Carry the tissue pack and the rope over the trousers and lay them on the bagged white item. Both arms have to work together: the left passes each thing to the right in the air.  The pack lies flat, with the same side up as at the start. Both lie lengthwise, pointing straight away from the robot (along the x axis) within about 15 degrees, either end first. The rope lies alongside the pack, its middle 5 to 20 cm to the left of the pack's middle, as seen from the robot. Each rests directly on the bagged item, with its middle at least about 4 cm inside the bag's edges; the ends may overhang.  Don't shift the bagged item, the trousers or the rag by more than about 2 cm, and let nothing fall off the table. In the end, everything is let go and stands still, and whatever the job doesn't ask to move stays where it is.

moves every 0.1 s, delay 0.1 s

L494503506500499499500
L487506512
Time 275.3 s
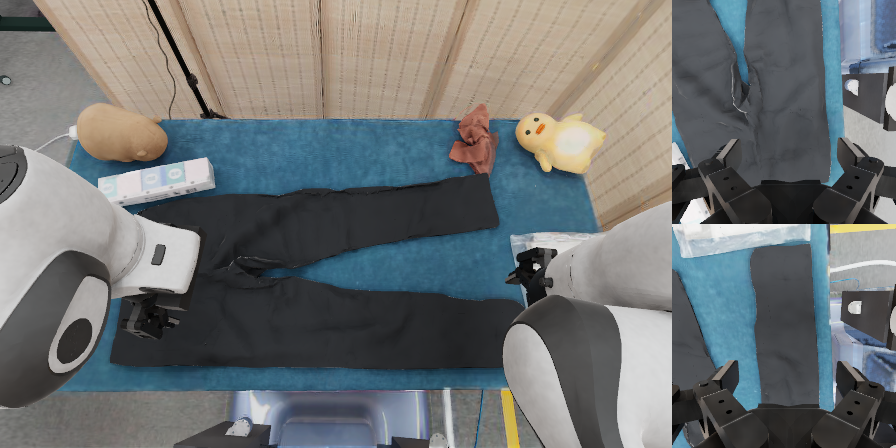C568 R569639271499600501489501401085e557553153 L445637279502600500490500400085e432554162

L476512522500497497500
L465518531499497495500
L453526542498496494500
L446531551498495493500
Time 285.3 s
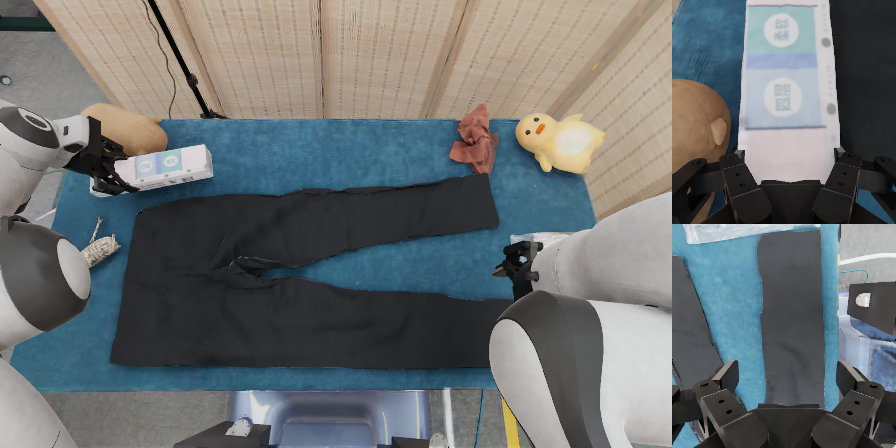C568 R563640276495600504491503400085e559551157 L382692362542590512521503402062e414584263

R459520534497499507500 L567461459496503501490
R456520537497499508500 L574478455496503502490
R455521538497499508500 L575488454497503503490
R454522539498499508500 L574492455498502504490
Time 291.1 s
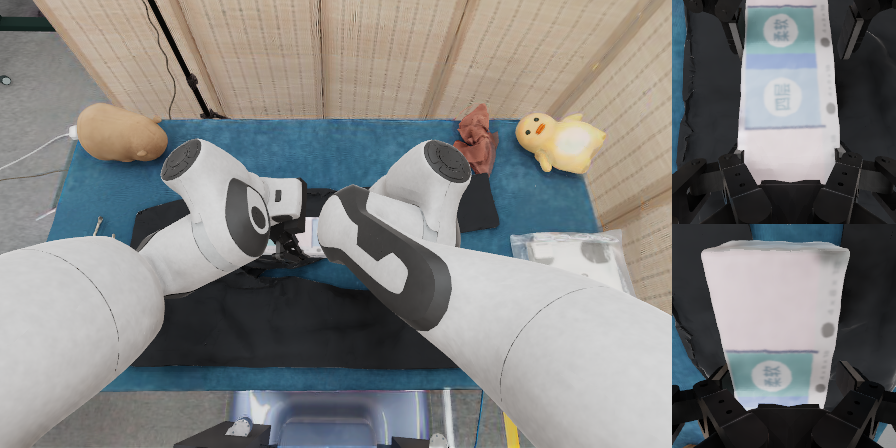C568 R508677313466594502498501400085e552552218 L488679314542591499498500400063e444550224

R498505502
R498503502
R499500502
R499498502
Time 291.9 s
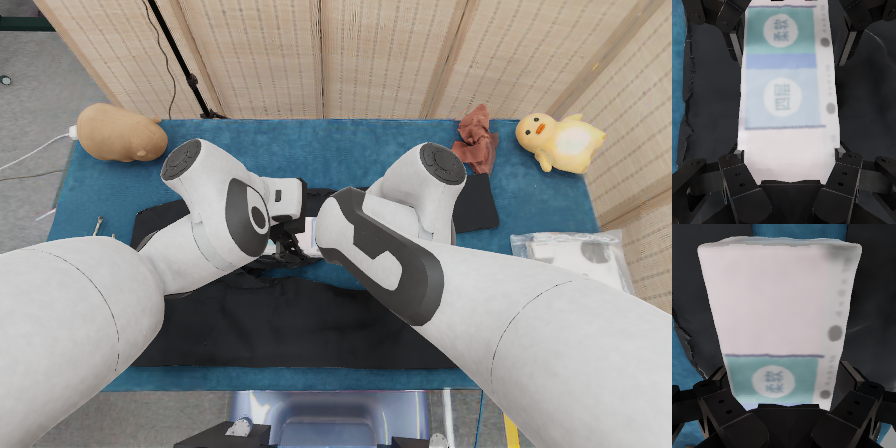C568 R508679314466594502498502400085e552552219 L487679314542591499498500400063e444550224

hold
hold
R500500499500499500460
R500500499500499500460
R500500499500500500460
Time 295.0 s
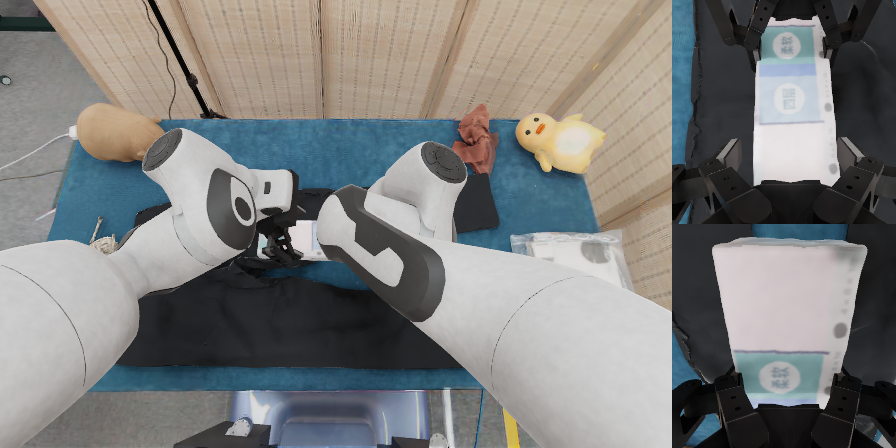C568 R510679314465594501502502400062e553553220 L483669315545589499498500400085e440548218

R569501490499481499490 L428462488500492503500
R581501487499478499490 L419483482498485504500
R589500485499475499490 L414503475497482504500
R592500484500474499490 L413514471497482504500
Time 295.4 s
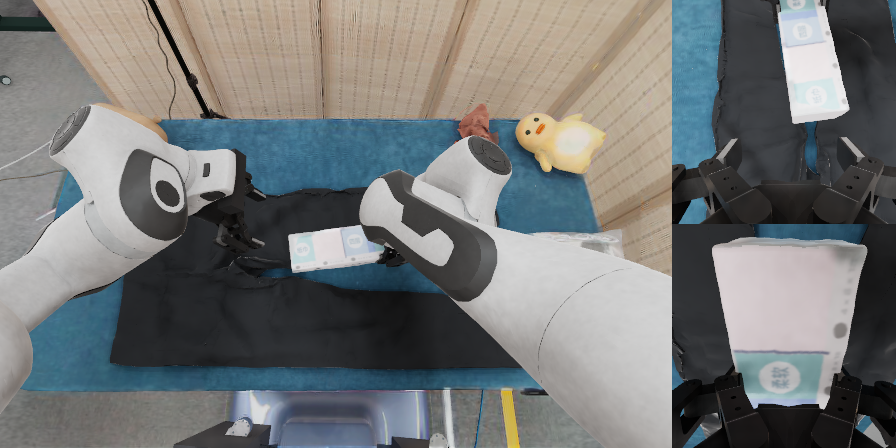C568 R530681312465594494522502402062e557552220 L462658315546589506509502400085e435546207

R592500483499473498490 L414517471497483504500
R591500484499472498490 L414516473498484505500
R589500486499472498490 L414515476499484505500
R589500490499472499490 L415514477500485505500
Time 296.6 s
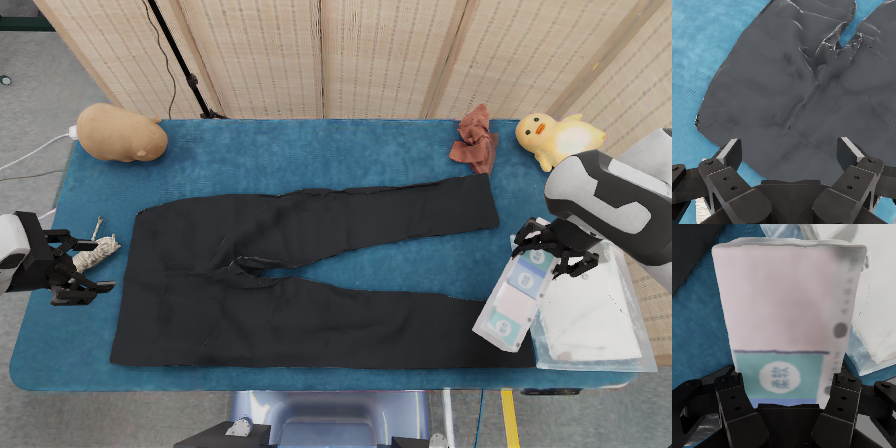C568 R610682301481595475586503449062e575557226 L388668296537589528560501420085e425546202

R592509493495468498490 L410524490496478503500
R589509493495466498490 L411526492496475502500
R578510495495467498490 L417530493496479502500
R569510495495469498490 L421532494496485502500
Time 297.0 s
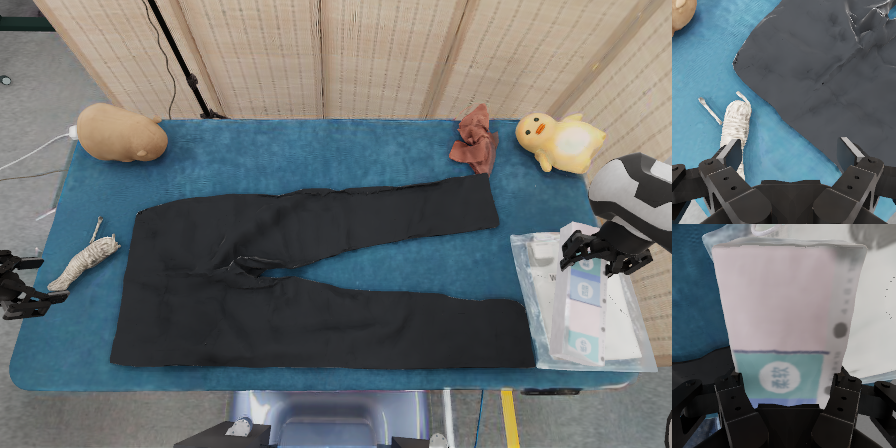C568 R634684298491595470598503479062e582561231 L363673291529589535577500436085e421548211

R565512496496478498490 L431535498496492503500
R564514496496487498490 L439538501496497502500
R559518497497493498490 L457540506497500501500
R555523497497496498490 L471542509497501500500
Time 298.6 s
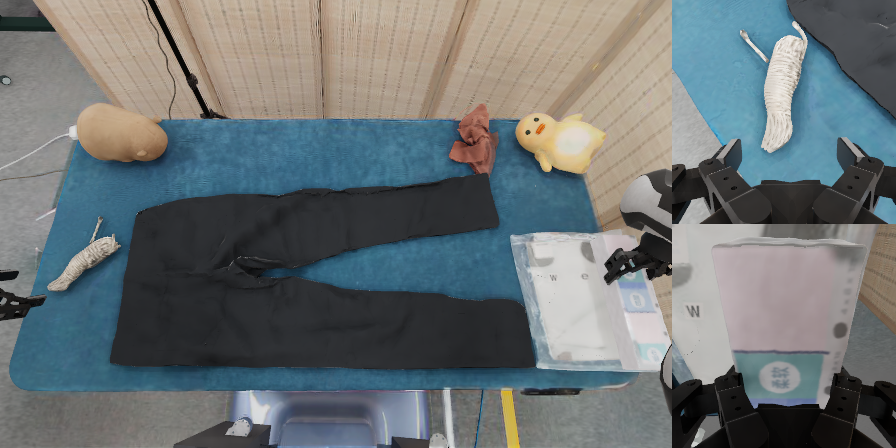C568 R659694296499594466600501498062e592572239 L342691293525591534582500442085e410559234

hold
hold
R498497499 L500498499
R498497499 L500498499
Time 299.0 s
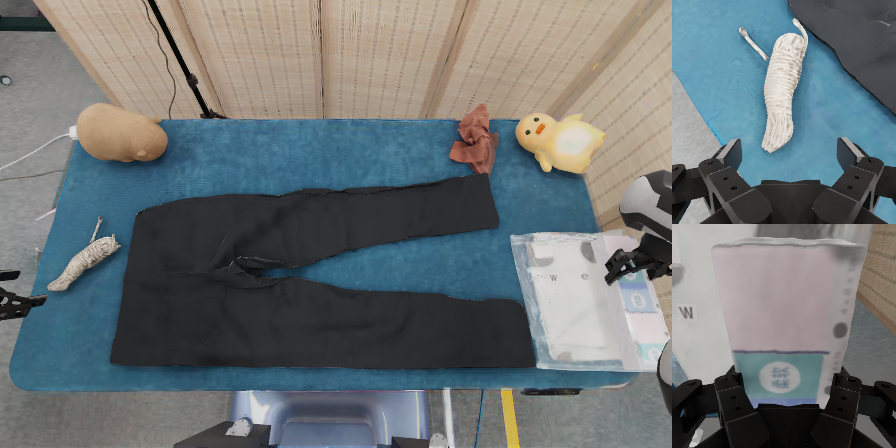C568 R660695296499594466600500498062e593573239 L342692293525591534582500442085e410559234

R498498498 L501498499
R498498498
R498498499
R498498499
R498498499
R498498499
R498505501 L501504513500507500500
R497511502 L500509527500513500500
R496519502 L503523531500511500500
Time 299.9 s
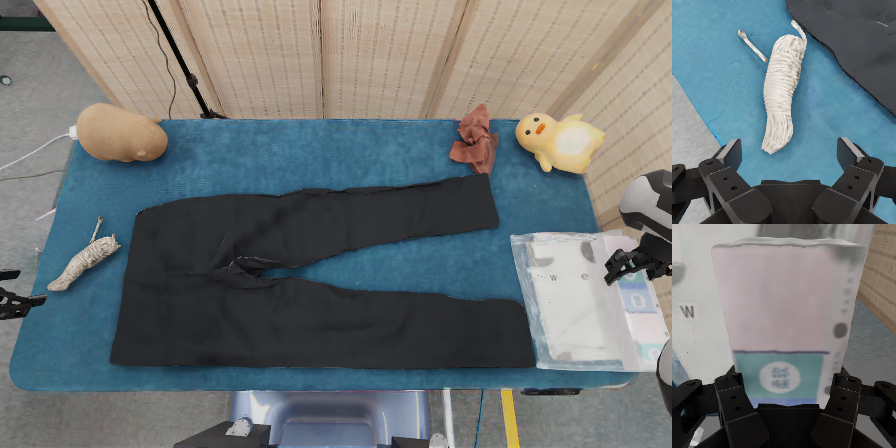C568 R660695296499594466600501498062e593573240 L343691295527590534579500438085e409560236

R496525503499501500490 L503536527498507501500
R497526503 L503540517498504501500
R498526504 L502540511
R500522506 L498534509
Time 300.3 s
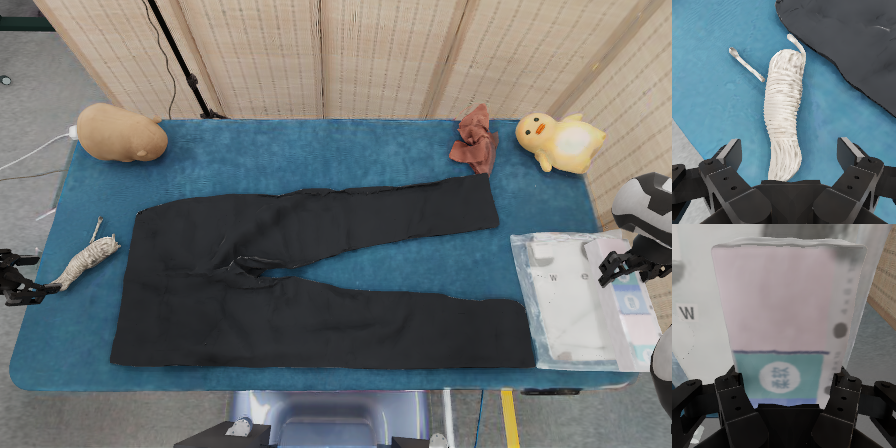C568 R658699295498593463600502499062e593575241 L347699302530590532574499433085e408564241

R502519507502502499490 L496528508
R502516507502502498490 L496523509
R502514508502502498490 L496519508499498502500
R502514508502502498490 L496517507499498502500
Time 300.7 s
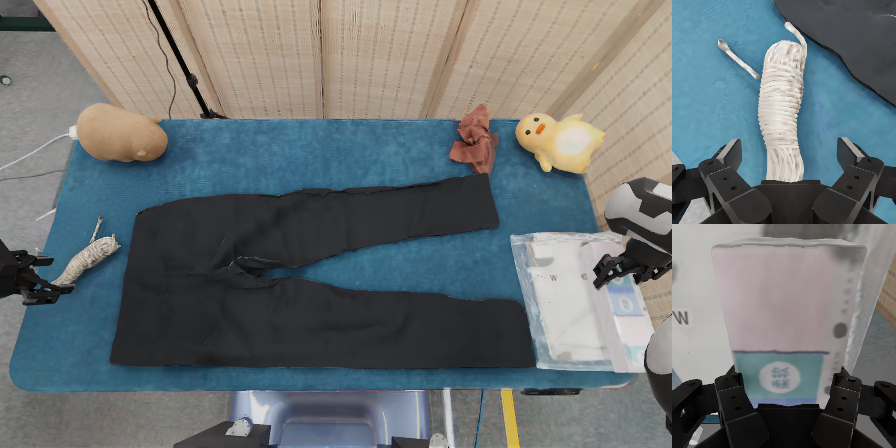C568 R658701295498593463600502499062e593576242 L348704303531590531574499432085e406567245

R502514507502502499490 L495516507500498503500
R502514507502502499490 L495516506500498503500
R502514507502502499490 L496517506500499503500
R502514507502503499490 L496516506
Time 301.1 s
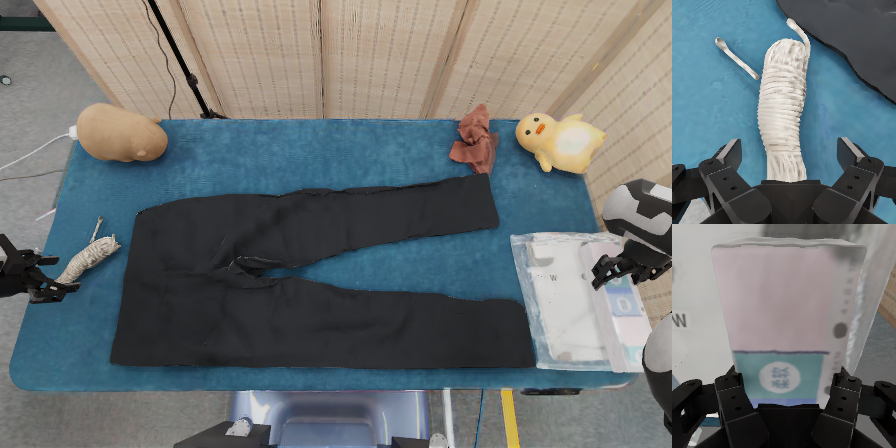C568 R658703295498593463600502500062e594577242 L349707304530590532574499433085e406569246

R502513508502503499490 L495514505
R503512508503503499490 L494511504
R503511508503503499490 L493509503
R502510507503503499490 L493508503500498502500
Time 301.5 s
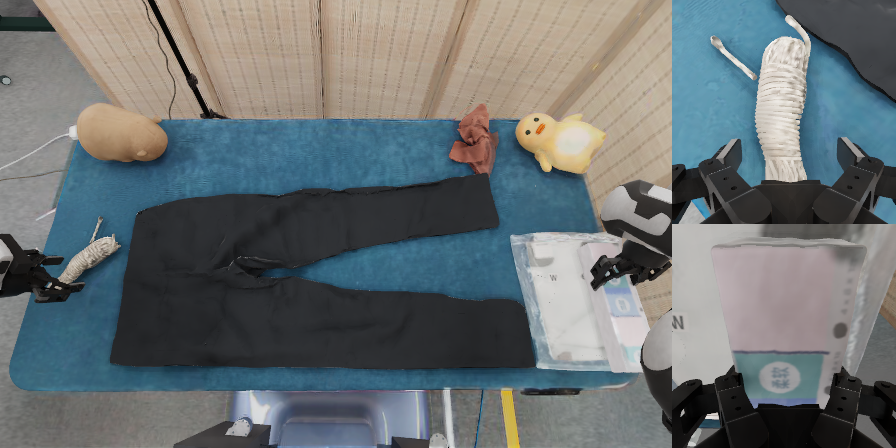C568 R658704295498593463600502500062e594577243 L349709305531590531574498432085e405570247

R502510507502503499490 L493507503
R502510507502503499490 L493507503
R501509506502502499490 L495507503
R500507505 L496506502
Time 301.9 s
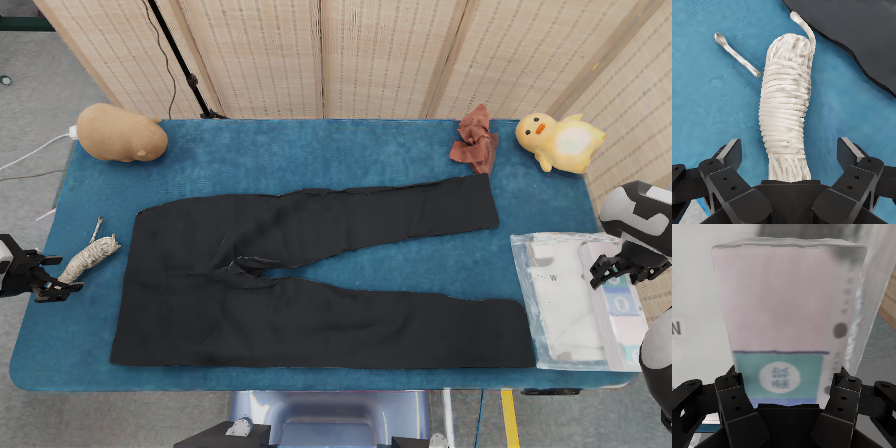C568 R658705296499593464600500498062e594578243 L348710305529590532575499433085e405571248

R500504503 L498503501
R500502502
hold
L500498500
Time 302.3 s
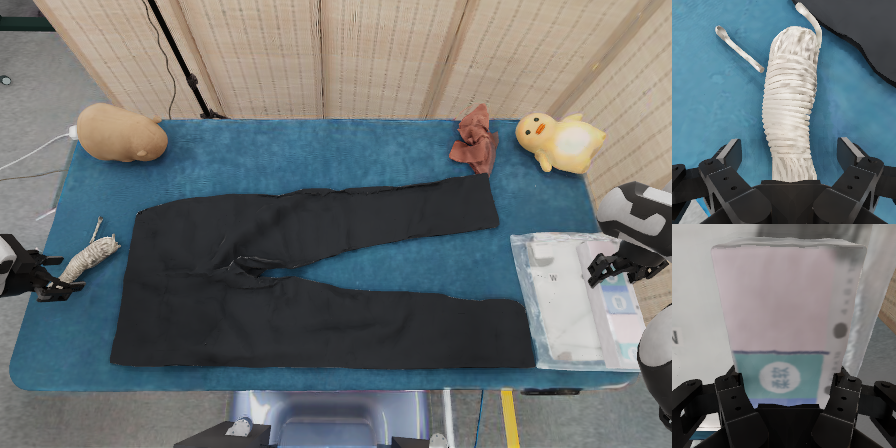C568 R659706297499594465600500498062e595579244 L347711306528591532575500434085e404572249

L501498500
L501498500
L501498500
L501498499
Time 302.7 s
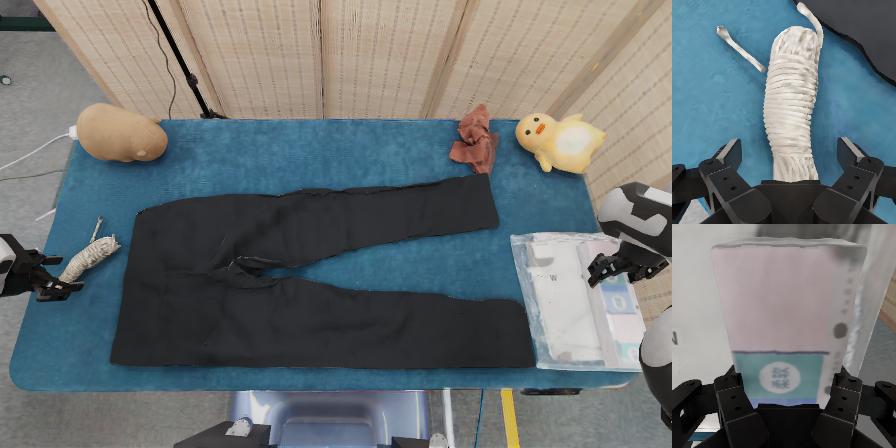C568 R659706297499594465600500498063e595579243 L347711306528591532575500434085e404572249

L501498499
L501498500
L501498499
R499500500500500500522 L501498499500500500460
R499500500500500500522 L501498499500500500460
R499500500500500500522 L501498499500500500460
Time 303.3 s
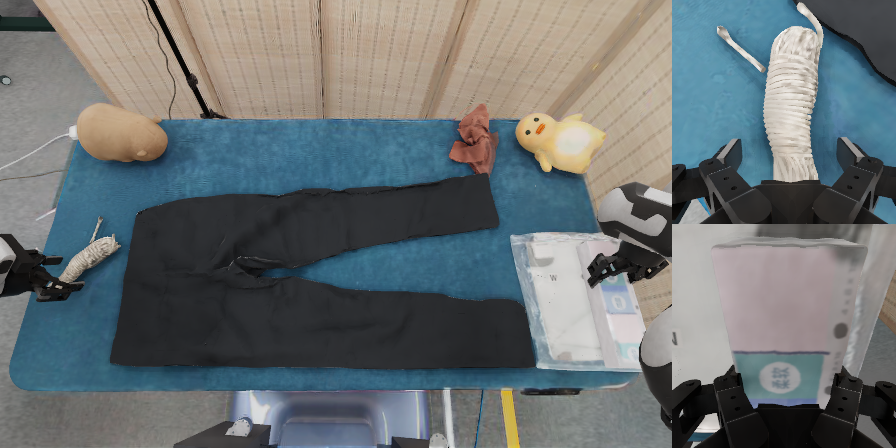C568 R659706297499594465600500498069e595579243 L347711306528591532575500434069e404572249

R499500500500500500516 L501498499500500500460
L501499499500500500460
L502499499500500500460
L502500499499500500465
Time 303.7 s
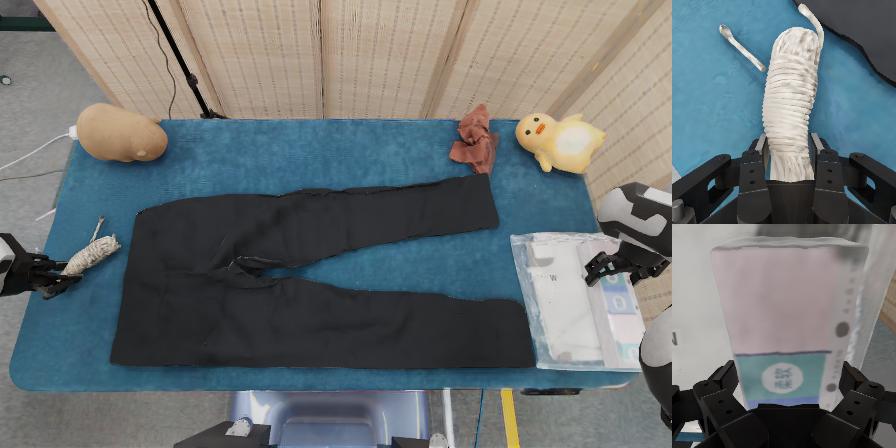C568 R659706297499594465600500498085e595579243 L347710306528590532575500434035e404571248

L502500498499500500465
L502500498499500500465
L502500498
L502500498
L502500498
L502500499
R499491503 L501492499
R499482506 L501484499
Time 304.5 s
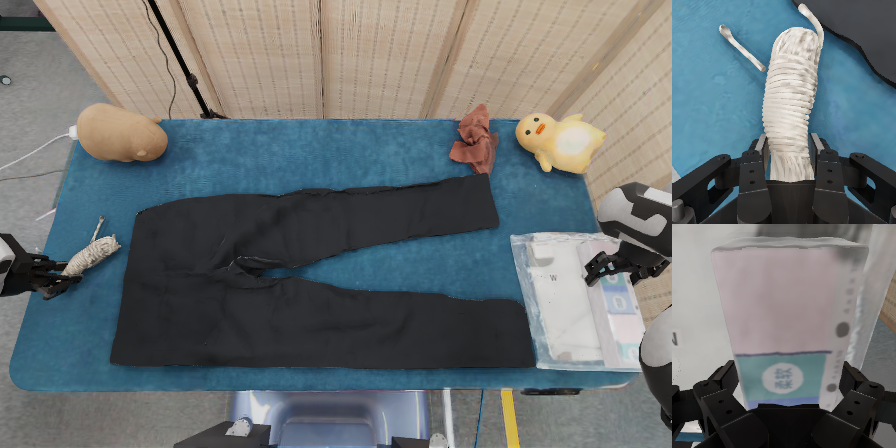C568 R659706297499594465600500498085e595579243 L347710306528590532575500434035e405571248

R500467511 L501470499
R499452515 L501459499
R492435518 L507445499
R486424521 L514435498
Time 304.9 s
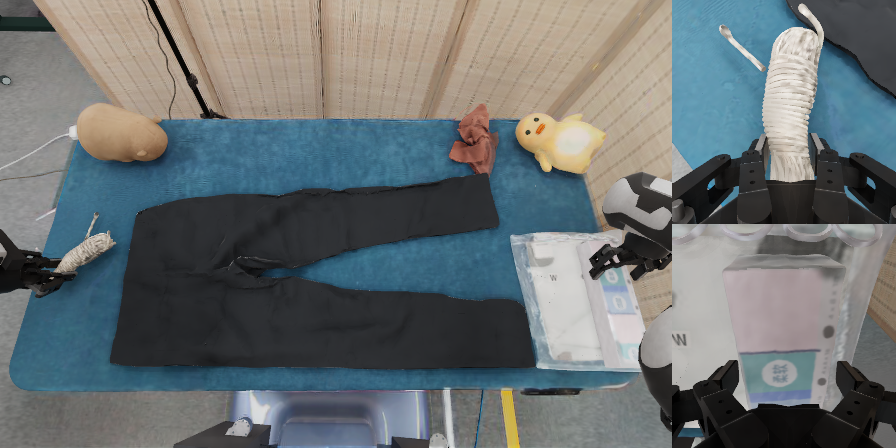C568 R659698302500594466600500498085e593577243 L346702306527591532575502434035e408566243

R469427519499504501500 L534438498499503498490
R456434516499508501500 L551443498499506498490
R441452508499516501500 L568461498499510498490
R431467502498523501500 L578477498498513498490
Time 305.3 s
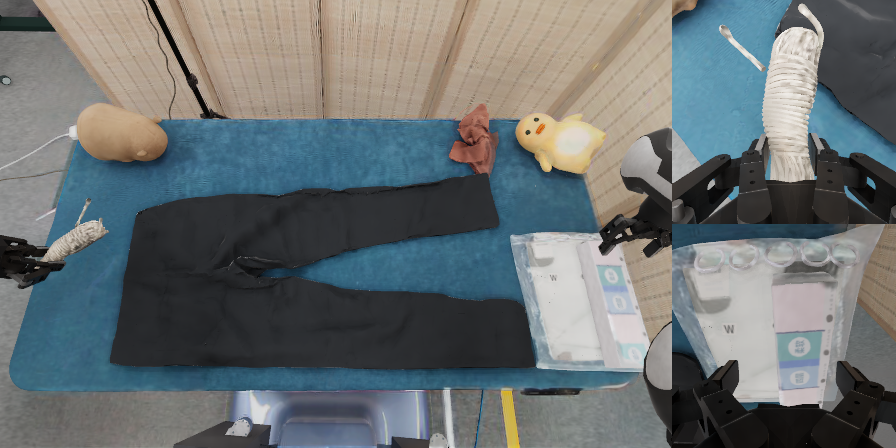C568 R650679310497594467600500491085e588571240 L357685308529590532571502430035e415557233

R423478496498526501500 L581489497498513499490
R417484490498526501500 L580495498498512500490
R413485487498525501500 L577497499498512501490
R411483485498525501500 L575496500498512502490
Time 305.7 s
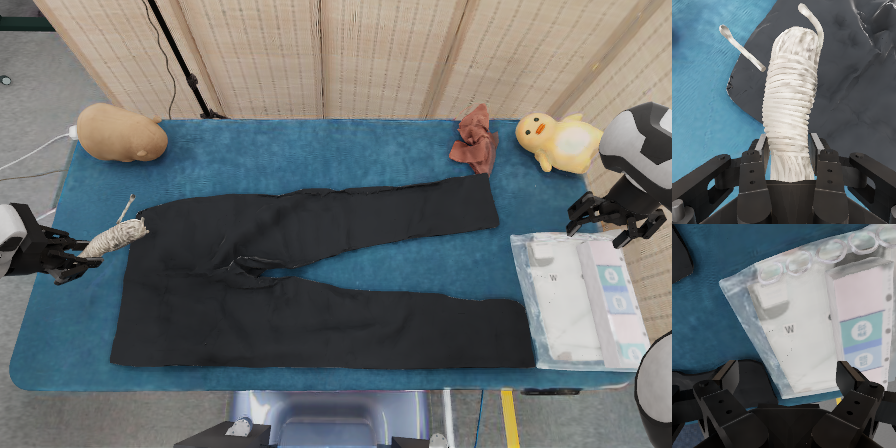C568 R627675313488594469593501464085e582566237 L382683308535590527561500421035e422551225

R411482485499525500500 L574495500498511502490
R412482485500525500500 L573494501499511502490
R414483486500525500500 L573493501499511502490
R415484486500525499500 L572493502499511502490
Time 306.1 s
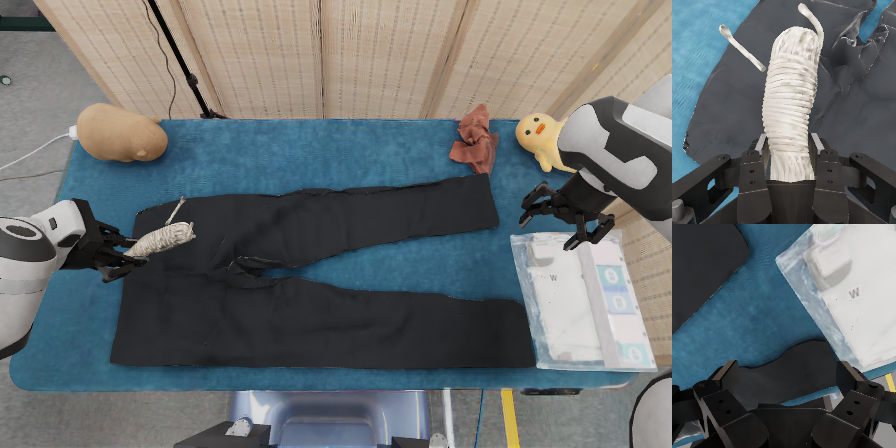C568 R600672314479594472581501441085e574560231 L406682309538590522550499413035e427549219

R416485486500525499500 L572494503499511502490
R416486487501525499500 L572494503500511502490
R416486488501525499500 L572495504500511502490
R417486487501525499500 L573495505500511502490
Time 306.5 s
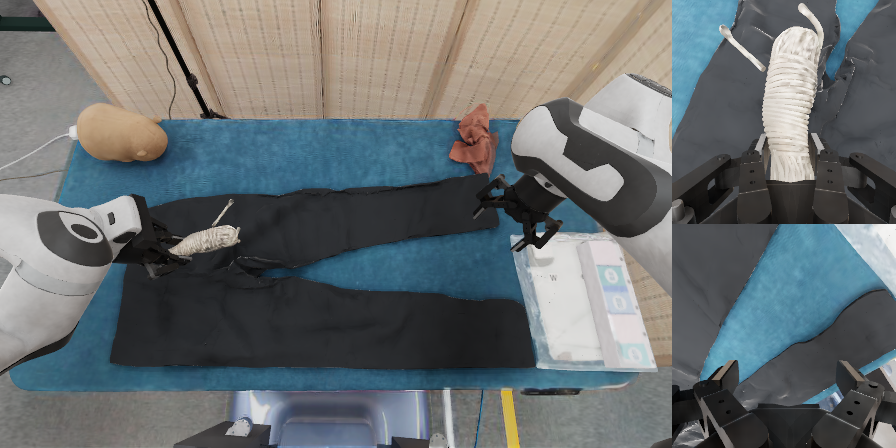C568 R574669315472593478562501422085e568555224 L429681309540590516538499407035e432548216

R418486487500524499500 L573495506500510502490
R418487488500524499500 L574495507500510501490
R419487488500524499500 L574495508500510501490
R420488489501525499500 L573495508501509500490
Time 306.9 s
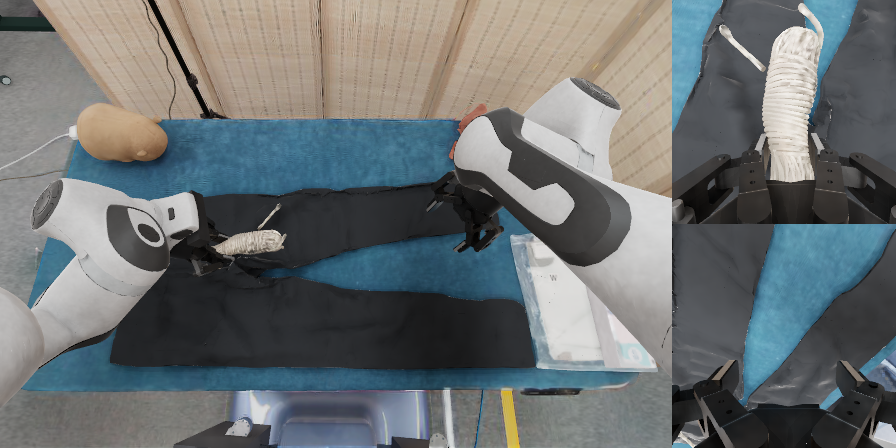C568 R548665315467593486540500408085e562551218 L452680309541591510525499403035e436547215

R425489489501524499500 L569494511501508500490
R429489489501523499500 L566494514501507499490
R438490489500520499500 L559495516500506499490
R445491489500518499500 L554498517500505499490
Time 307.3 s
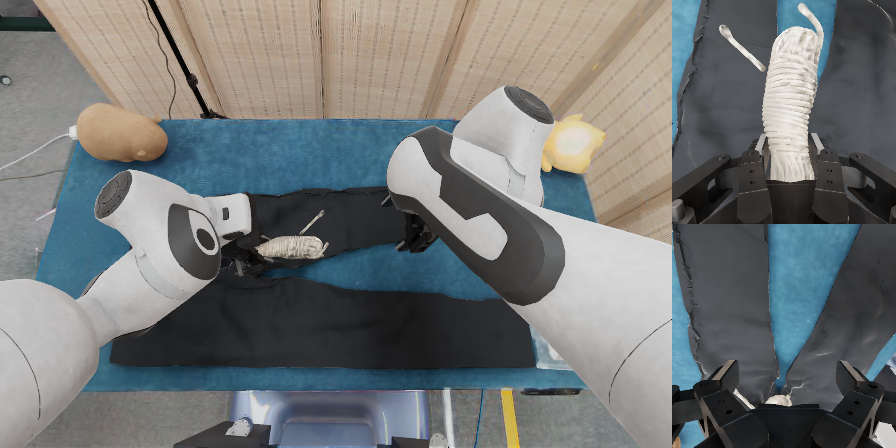C568 R524663316465594494517500401085e557550214 L472678308541591506514500401035e439547215

R456492490501515499500 L545501517500504499490
R463493491501513499500 L540503517499504499490
R473494491501510499500 L532505517
R480495490501508499500 L527504517499501499490
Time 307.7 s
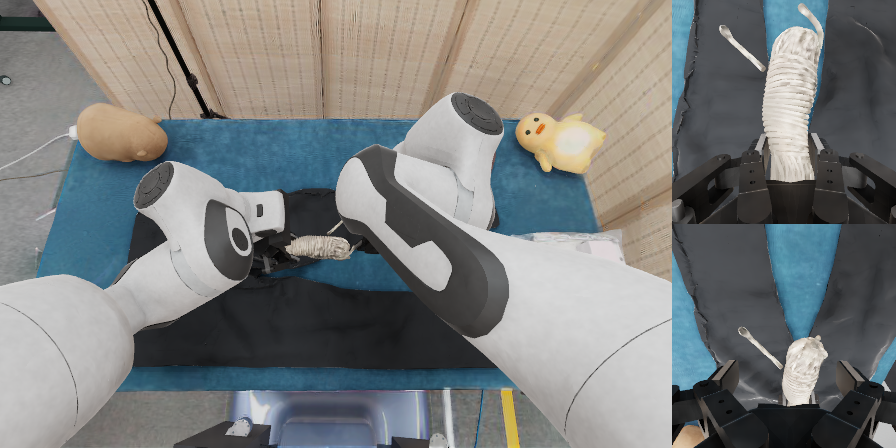C568 R510661316465594499502500400085e555549212 L483677309542591504508501400035e441548217

R489496490501505499500 L519504516
R497497490 L513504515
R501497490 L509504514
R503498490 L508503513
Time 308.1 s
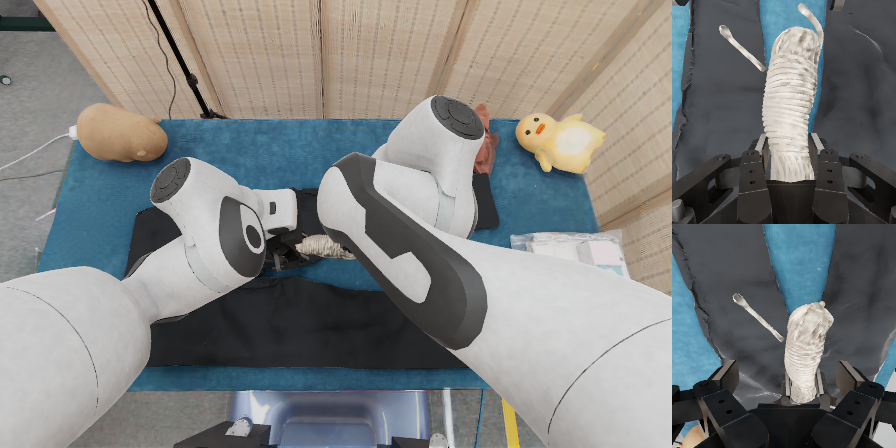C568 R507661316465594501497500400085e554549212 L486678310542591503506501400035e442548218

R503498490 L508503513
R503498490 L508503513
R502497491 L507503512
R501497493 L505503509
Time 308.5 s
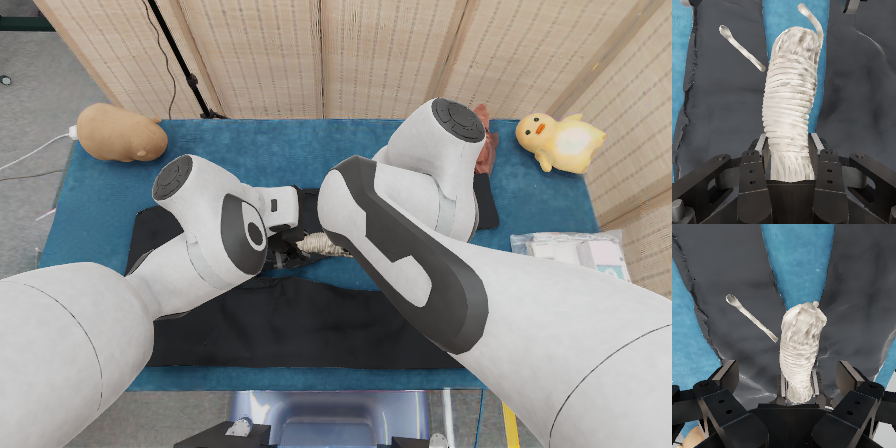C568 R507661315466594501497500400085e554549211 L487678312542591503507500400035e443549220

R500497495 L503502505
R499499498 L501501502
hold
R499502502 L499498498
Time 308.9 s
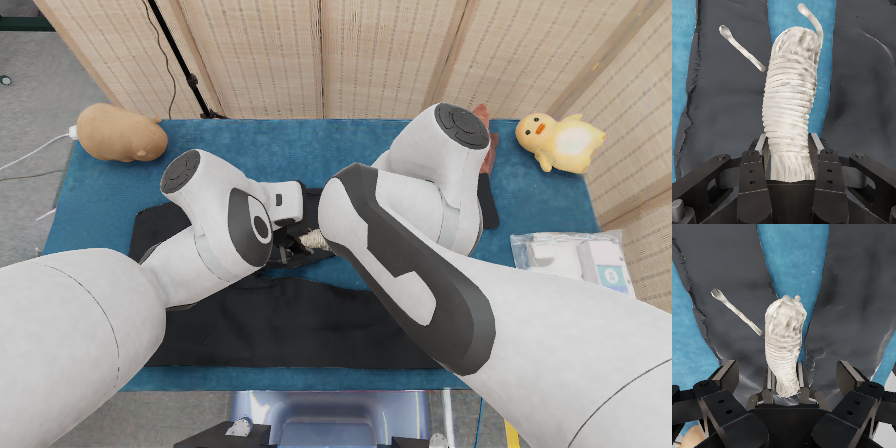C568 R508659313466594502497501400085e554548208 L488679313542591503508500400035e444550222

R499502502 L499497498
R499502503 L499497498
R499502503 L499497498
R499502503 L499497498
R499502503 L499497498
R499502503 L499497498
R499502503 L499498498
R499502502 L499498497
R499501502 L499500497
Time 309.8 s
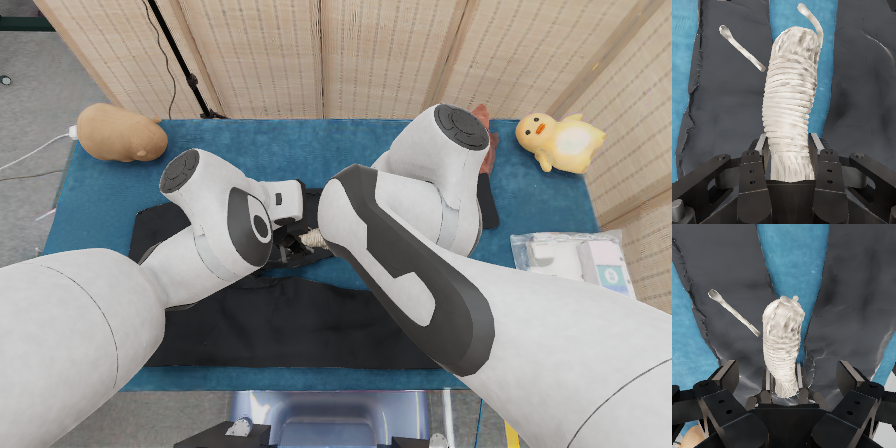C568 R508660313466594502497501400085e554548208 L488678314542591504508500400035e444550222

R499500502 L499500496
R499499502 L499501496
R499498502 L499501497
R499498502 L499501498
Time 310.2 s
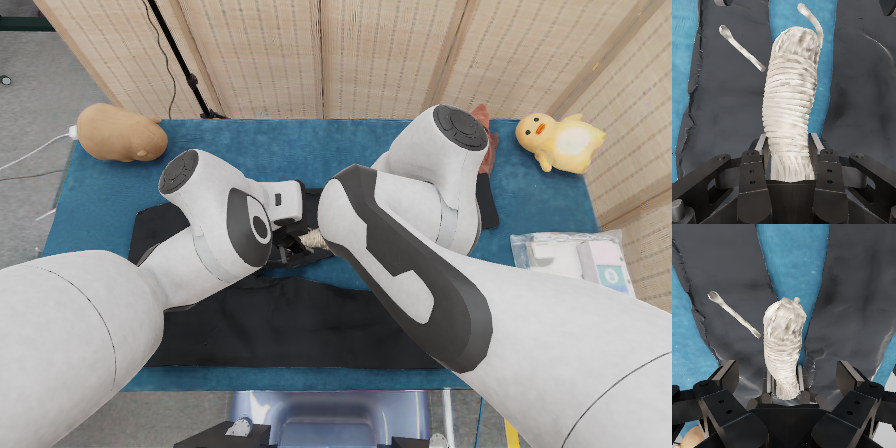C568 R508660313466594502497501400085e554549209 L488678313542591503508500400035e444550222

hold
hold
hold
hold
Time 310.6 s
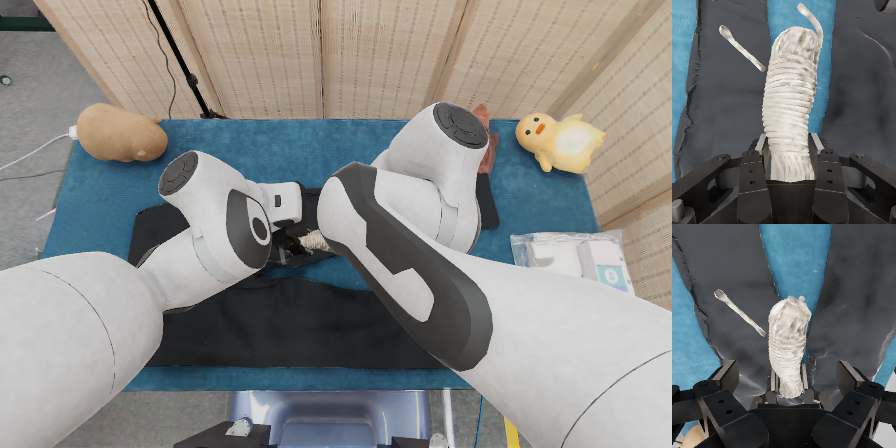C568 R507660314466594502497501400085e554549210 L488678313542591503508500400035e443549221

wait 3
R497510499
R493521499499502500500
R489531500
R488535501
R491531501
R493526500
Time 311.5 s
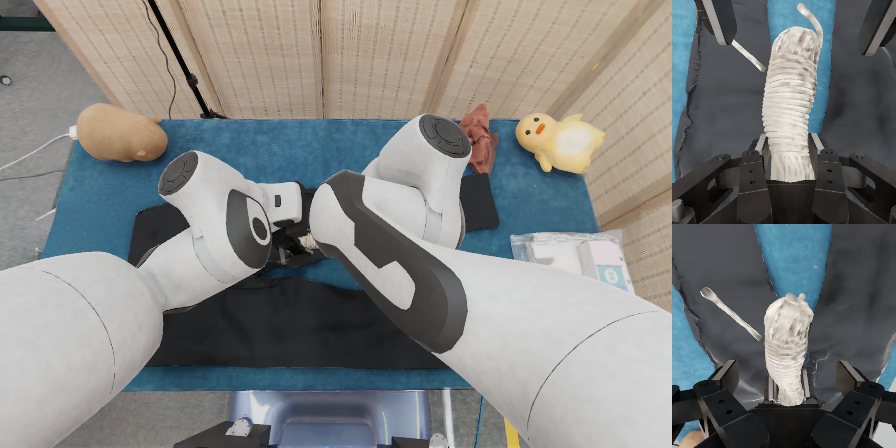C568 R504668313466594500497499400085e553550214 L488678313542591503508500400035e443549221

R496520501
R496516501
R497513501
R498510500
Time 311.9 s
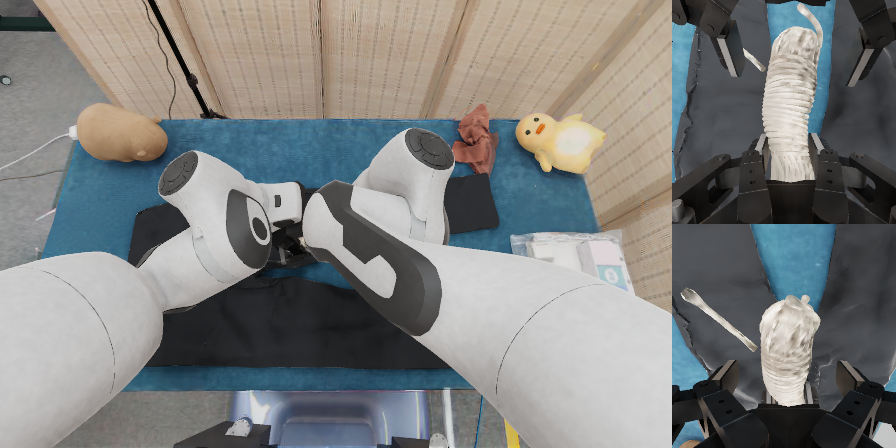C568 R502674314466594500496498400085e552552218 L488678313542591503508500400035e443549221

R498510500
R498509500
R498510500
R498510500
